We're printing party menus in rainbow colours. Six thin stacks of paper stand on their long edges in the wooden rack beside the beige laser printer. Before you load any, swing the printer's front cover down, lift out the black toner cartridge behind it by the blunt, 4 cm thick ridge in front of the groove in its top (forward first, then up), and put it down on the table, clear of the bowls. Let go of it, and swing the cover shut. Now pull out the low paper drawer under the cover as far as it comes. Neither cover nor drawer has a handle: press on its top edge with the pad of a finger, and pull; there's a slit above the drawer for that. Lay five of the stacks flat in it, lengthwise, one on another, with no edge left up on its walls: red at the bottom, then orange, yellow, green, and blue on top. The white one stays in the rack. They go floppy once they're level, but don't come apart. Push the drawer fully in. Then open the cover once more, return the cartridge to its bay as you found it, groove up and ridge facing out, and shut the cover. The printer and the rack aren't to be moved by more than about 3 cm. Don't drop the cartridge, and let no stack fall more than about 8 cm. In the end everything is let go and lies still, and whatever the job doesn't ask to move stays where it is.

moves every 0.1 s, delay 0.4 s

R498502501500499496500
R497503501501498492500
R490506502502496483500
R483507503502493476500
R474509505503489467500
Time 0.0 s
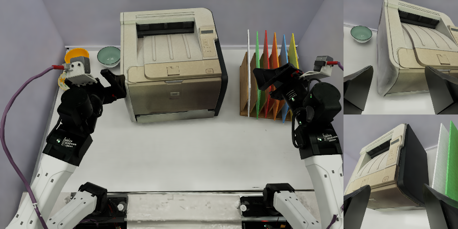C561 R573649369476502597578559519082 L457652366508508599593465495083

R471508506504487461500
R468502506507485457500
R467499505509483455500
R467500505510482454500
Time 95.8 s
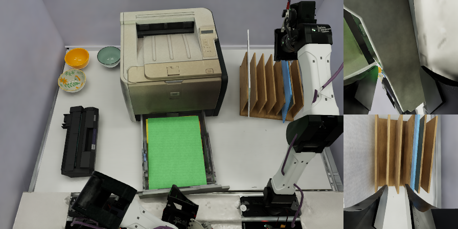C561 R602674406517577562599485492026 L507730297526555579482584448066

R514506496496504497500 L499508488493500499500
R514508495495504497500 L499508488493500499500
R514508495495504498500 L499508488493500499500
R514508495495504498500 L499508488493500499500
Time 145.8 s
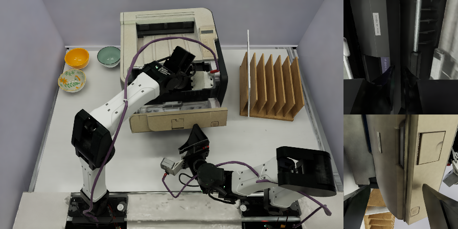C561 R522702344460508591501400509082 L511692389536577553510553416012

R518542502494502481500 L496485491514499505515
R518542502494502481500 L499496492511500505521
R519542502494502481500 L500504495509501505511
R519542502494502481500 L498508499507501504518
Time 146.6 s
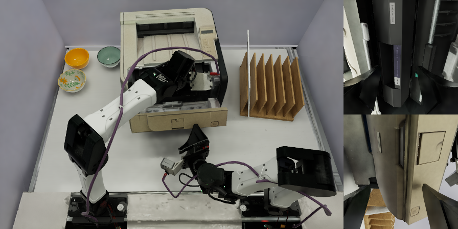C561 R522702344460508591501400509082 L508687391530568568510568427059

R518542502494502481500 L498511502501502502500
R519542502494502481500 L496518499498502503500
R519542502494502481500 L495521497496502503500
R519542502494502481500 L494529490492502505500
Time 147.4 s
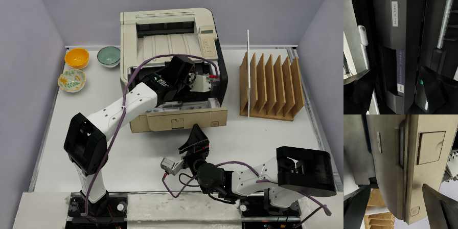C561 R522702344460508591501400509082 L507689395528563572508574433070

R518542502494502481500 L491548471481503508500
R518542502494502482500 L491546471482502508500
R518542502494502482500 L491545469482502508500
R518542502494502481500 L490545467482502508500
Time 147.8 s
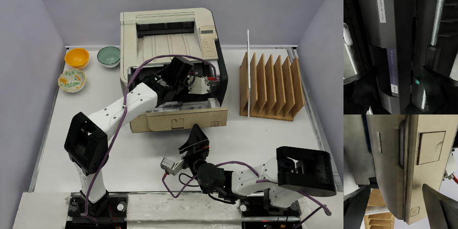C561 R522702344460508591501400509082 L506692394526566570506571430070

R519542502494502481500 L489546466482502508500
R519542502494502481500 L489546464482502508500
R519542502494502481500 L489546463482502508500
R518542502494502481500 L489545463481502509500
R519542502494502481500 L488545464481502509500
R518542502494502481500 L487545464481502509500
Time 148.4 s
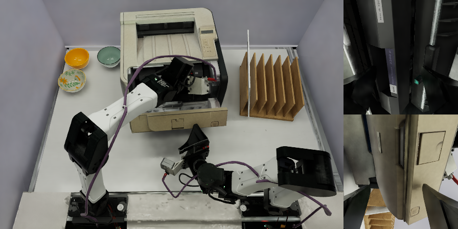C561 R522702344460508591501400509082 L506693394526566570506571430071

R518542502494502481500 L487545465481502509500
R519542502494502481500 L488545464481502509500
R519542502494502481500 L488545464481502509500
R519542502494502481500 L488545464481502509500
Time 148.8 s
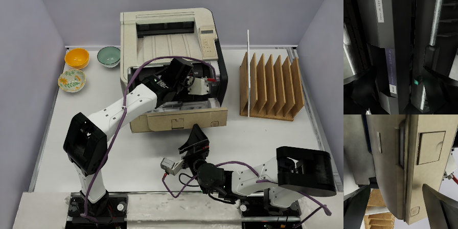C561 R522702344460508591501400509082 L506693394527566571507572431072

R518542502494502481500 L487544466481502510500
R519542502494502482500 L487544467481502510500
R519541502494502482500 L487544468481502510500
R518542502494502481500 L488544468481502510500
R519542502494502481500 L488543469481502510500
R519542502494502481500 L487543467481502510500
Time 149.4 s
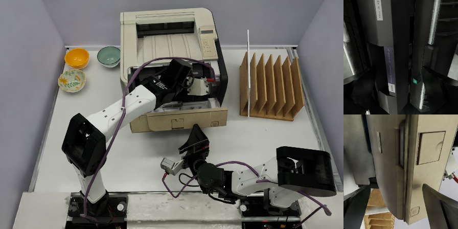C561 R522702344460508591501400509082 L506693393527565571508572431072

R519542502494502481500 L487543466481502510500
R518542502494502481500 L487543464481502510500
R519542502494502481500 L487543463481502511500
R519542502494502481500 L487543463481502511500
R518542502494502481500 L487543463481502511500
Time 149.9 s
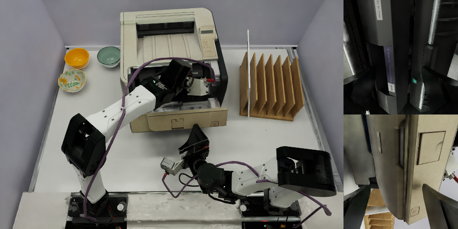C561 R522702344460508591501400509082 L506693393528565571508572431072

R518542502494502481500 L487543464481502511500
R518542502494502481500 L487543466482502511500
R519542503494502482500 L488543467482502511500
R518542502494502482500 L488543468482502511500
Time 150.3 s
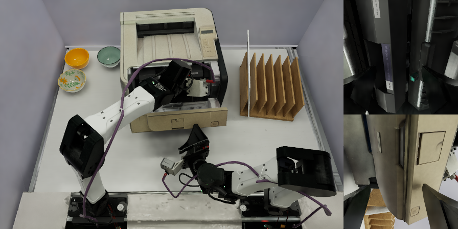C561 R522702344460508591501400509082 L505693392528565571508572431072

R519542502494502481500 L488543468482502512500
R519542502494502481500 L488543468482502512500
R519542502494502481500 L488543468482502512500
R519542502494502481500 L488543469482502512500
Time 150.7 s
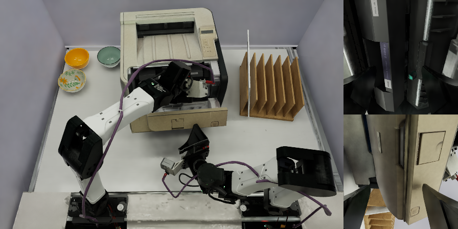C561 R522702344460508591501400509082 L505693391528565570509571431072

R519542502494502481500 L490537473485502510500
R519542503494502481500 L492531477487502509500
R519542502494502481500 L495519483493501507500
R518542502494502481500 L497507490498501505500
R519542502494502481500 L498497493501500504500
R518542502494502481500 L499488495504500503500
R518542502494502481500 L500477492506500503500
R518542502494502481500 L501467490508501504500
R519542502494502481500 L502455492512501503500
R519542502494502481500 L502443497515502502500
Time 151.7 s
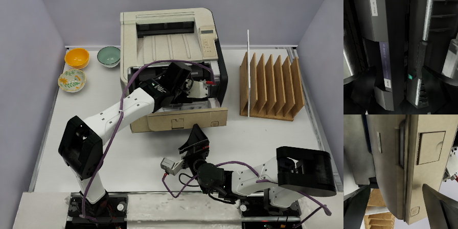C561 R522702344460508591501400509082 L505693391527565571508572431072

R518542502494502482500 L502437507518501500500
R519542502494502482500 L502436514519502499500
R518542502494502481500 L502445520519501499500
R519542502494502481500 L501452524518501498500
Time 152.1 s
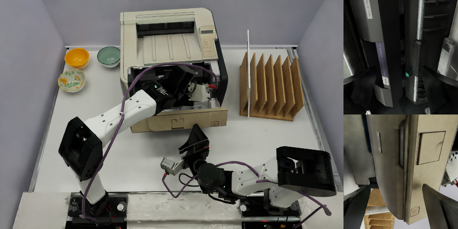C561 R522702344460508591501400509082 L506692388525565572505573432072

R519542502494502481500 L500459527516501498500
R519542502494502481500 L500465530514500498500
R519542502494502481500 L497472530512499498500
R519542502494502481500 L498480528510499499500
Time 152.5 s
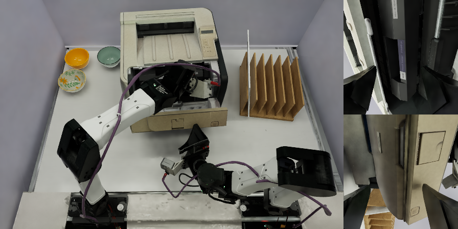C561 R522702344460508591501400509082 L507683390526558577502579439072

R519542502494502481500 L499481519508500499500
R518542502494502481500 L501479514507500499500
R519542502494502481500 L502477510507501498500
R518542502494502481500 L503476509507501498500
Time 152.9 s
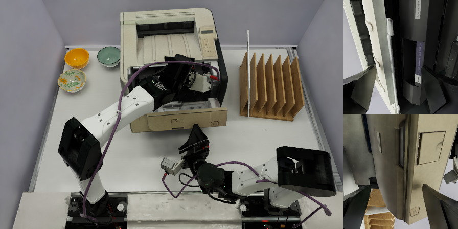C561 R522702344460508591501400509082 L506680397526552581503584445072

R518542502494502481500 L502478509507501498500
R518542502494502482500 L502478508507501498500
R519542502494502482500 L502480508506500498500
R519542502494502481500 L501485505504500499500
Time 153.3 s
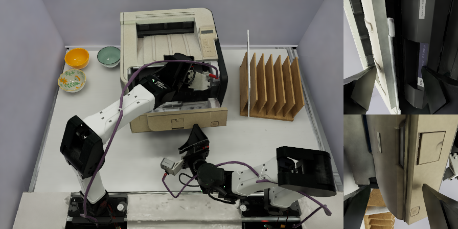C561 R522702344460508591501400509082 L506680398525552582503584446072

R519542502494502481500 L501492503
R518542502494502481500
R519542502494502481500 L499504500
R519542502494502481500 L499504500
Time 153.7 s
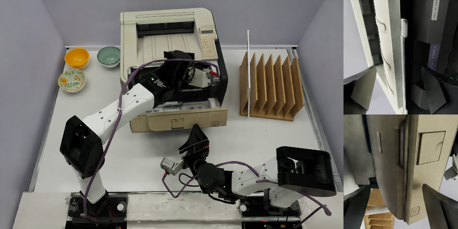C561 R522702344460508591501400509082 L506676400527548584504586450072

R518542502494502481500 L499503499
R518542502494502481500 L499503499
R519542502494502481500 L499502499
R519542502494502481500 L499502499
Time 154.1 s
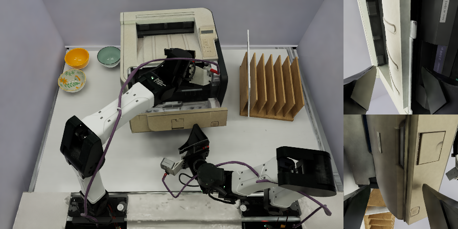C561 R522702344460508591501400509082 L507674401527546584504587451072

R518542502494502481500 L499502499
R518542502494502481500 L499502499
R518542502494502482500 L499502499
R518541502494502482500 L499502499
R519542502494502481500 L499502499
R518542502494502481500 L499502499
R519542502494502481500 L499502499
R519542502494502481500 L499502499
R518542502494502481500
R518542502494502481500 L500502504
R519542502494502481500 L500502508
R519542502494502481500 L500503513
R518542503494502482500 L500502517500501500500
R518542502494502482500 L501500518
R518542502494502481500 L502498517500502499500
R519542502494502481500 L504498516499503498500
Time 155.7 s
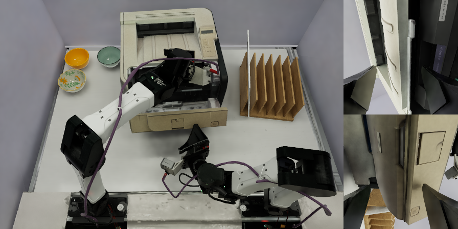C561 R522702344460508591501400509082 L506676401526547584504587450072

R519542503494502481500 L505499515497503498500
R519542502494502481500 L504504511494503499500
R519542502494502481500 L503507509491503499500
R519542502494502481500 L503511505489503499500
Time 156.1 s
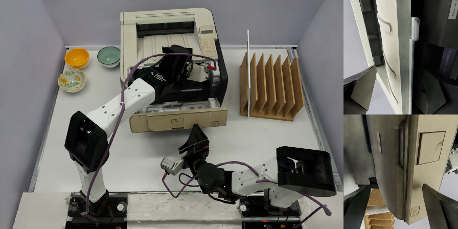C561 R522702344460508591501400509082 L504678407524549584504586449072

R518542502494502481500 L503515502488502499500
R518542502494502481500 L502522496485502500500
R518542502494502481500 L503528491484502501500
R519542502494502481500 L502534486483502502500
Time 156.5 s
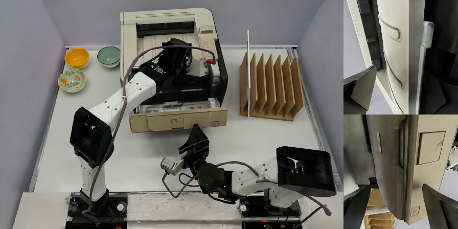C561 R522702344460508591501400509082 L504679411525553581503583444072

R519542502494502481500 L502541482482502503500
R519542502494502481500 L501545477480502504500
R518542502494502481500 L501550474478502505500
R518542502494502482500 L501549472478502505500
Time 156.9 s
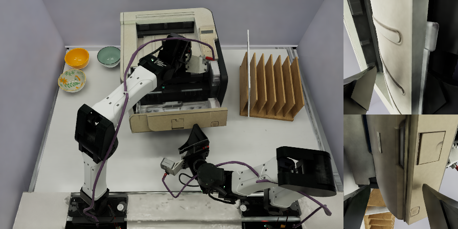C561 R522702344460508591501400509082 L504680412525558577503579439071

R518542502494502482500 L500549470477502505500
R519542502494502481500 L500549468476502505500
R519542502494502481500 L499550466475502505500
R519542502494502481500 L498550465475502505500
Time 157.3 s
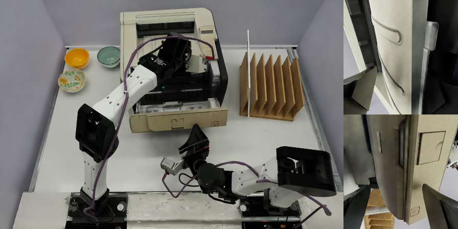C561 R522702344460508591501400509082 L504680412525560576503578438070

R518542502494502481500 L498550464475502505500
R519542502494502481500 L498549464476502505500
R518542502494502481500 L499548463475502505500
R519542502494502481500 L498548464476502505500
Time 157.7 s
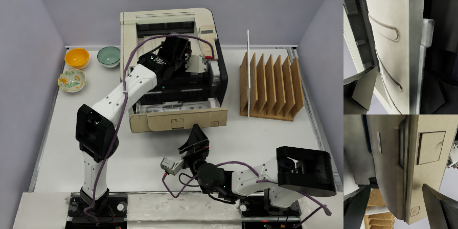C561 R522702344460508591501400509082 L504681411526562574504576435070

R518542502494502481500 L497548465476502505500
R519542502494502481500 L497548467477502506500
R519542502494502481500 L497548467477502506500
R518542502494502481500 L498548467477502506500
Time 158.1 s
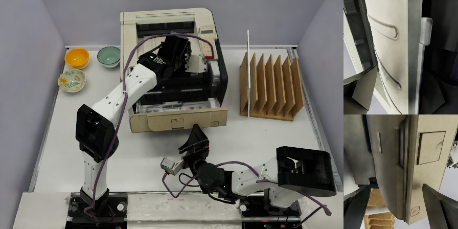C561 R522702344460508591501400509082 L503681410526563574504575434070

R518542502494502481500 L497548468478502506500
R518542502494502482500 L497548468478502506500
R518541502494502482500 L498548469478502506500
R518542502494502481500 L498548469478502506500
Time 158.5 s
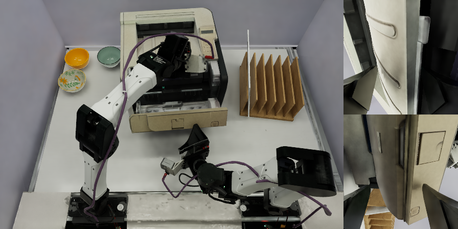C561 R522702344460508591501400509082 L503681409526564573504575433070

R519542502494502481500 L498548467478502506500
R519542502494502481500 L498547465478502505500
R518542502494502481500 L498548463478502506500
R519542502494502481500 L498548461478502506500
R518542502494502481500 L498547461479502505500
R518542502494502481500 L499545461480502505500
R518542502494502481500 L501535472486502504500
R519542502494502481500 L503524484492502502500
R518542502494502481500 L504515490496502501500
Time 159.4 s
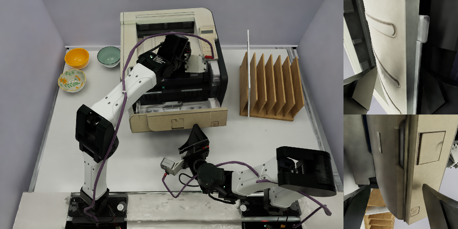C561 R522702344460508591501400509082 L503681409526564573505574433070

R518542502494502482500 L505507496499501500500
R518541502494502482500 L505499499503501500500
R519542502494502481500 L505490502506501499500
R519542502494502481500 L505485502510501499500
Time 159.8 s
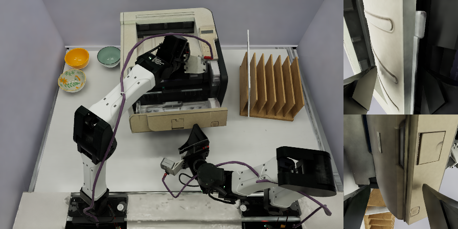C561 R522702344460508591501400509082 L503681408526563573506574433069

R519542502494502481500 L506481502514501500500
R518542502494502481500 L505479498516501500500
R518542502494502481500 L506475493516501500500
R519542502494502481500 L507476487514501500500
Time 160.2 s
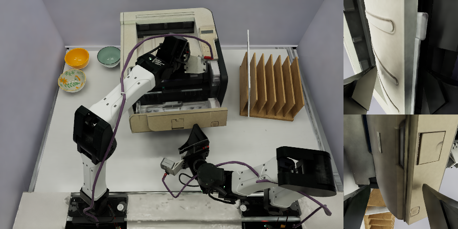C561 R522702344460508591501400509082 L503681409526562574506575434070

R519542502494502481500 L506478484512501500500
R519542502494502481500 L505480480509501499500
R518542502494502481500 L505482478506500498500
R518542502494502481500 L505481470504500498500
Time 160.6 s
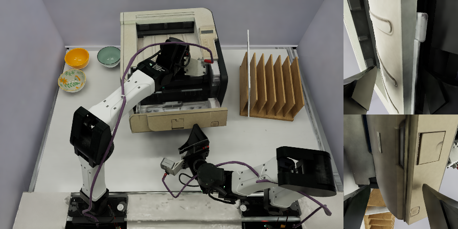C561 R522702344460508591501400509082 L503680409525556579505581441070

R519542502494502481500 L505482464502500498500
R519542502494502482500 L504482464502501498500
R518542502494502482500 L502483468501501497500
R518542502494502481500 L500487479
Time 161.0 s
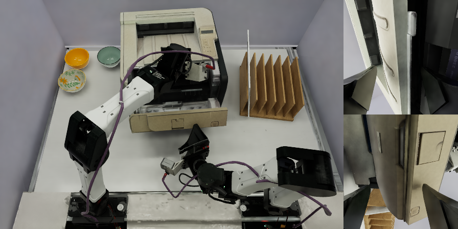C561 R522702344460508591501400509082 L504678405524552582503584446070

R519542502494502481500 L499494486
R519542502494502481500 L500498490
R518542502494502481500 L501499491
R518542502494502481500 L501498492
